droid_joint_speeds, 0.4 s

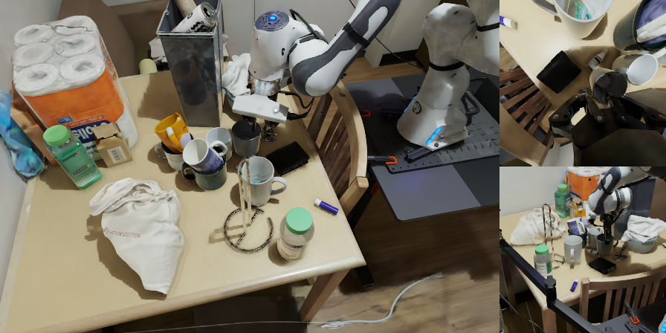R joints 26 14 -27 -131 5 146 111, 543 -19 100, 5 -5 -100, 90 -43 7, 31. Camera 692 619 802, -11 -58 -81, -98 19 -1

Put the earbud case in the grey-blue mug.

[-0.02, 0.07, 0.03, 0.00, 0.05, 0.06, -0.03, 0.63]
